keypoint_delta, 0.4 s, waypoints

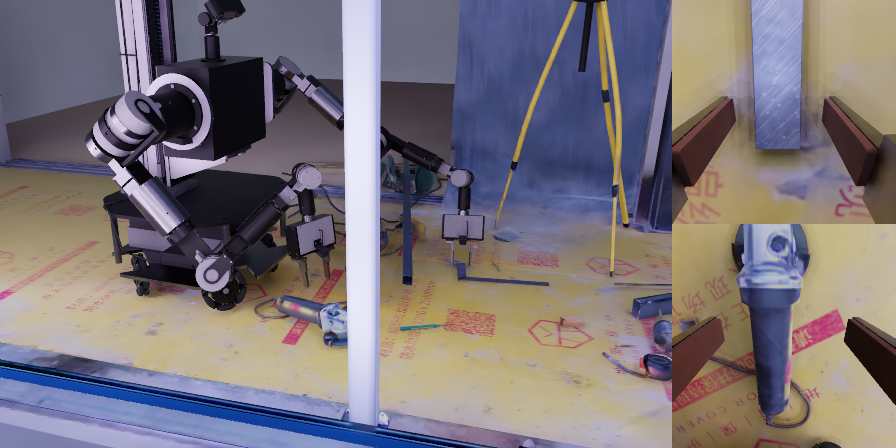R -53 747 1613, 12 99 -12, -69 0 -72, 74. L 436 895 2067, -3 97 -26, -99 0 13, 53. Camera 919, 0 34 94, 100 0 0

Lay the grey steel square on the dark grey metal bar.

R500500500503500503497500497 L500506498542500494458500506
